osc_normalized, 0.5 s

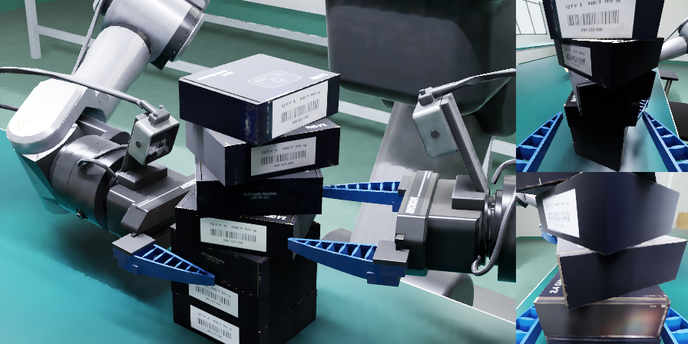R 370 39 71, -1 100 -7, 100 1 0, 100. L 352 115 127, 35 -93 -7, -94 -35 0, 101. Camera 885 463 465, -72 -56 -42, -62 79 1

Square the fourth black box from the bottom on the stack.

[0.001, -0.001, -0.003, 0.001, 0.000, 0.001, -1.00, 0.035, -0.089, -0.005, 0.002, 0.004, -0.001, -1.00]
